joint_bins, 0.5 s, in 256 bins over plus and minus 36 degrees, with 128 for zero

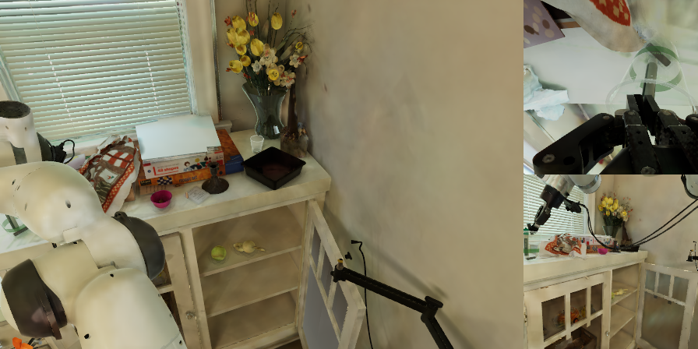R joints 3 46 8 -54 7 128 -57, 866 157 124, 42 28 -86, -83 50 -24, 13. Camera -123 -2 718, 67 -46 -58, -57 -82 0

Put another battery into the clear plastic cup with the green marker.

129 128 127 129 127 128 130 82
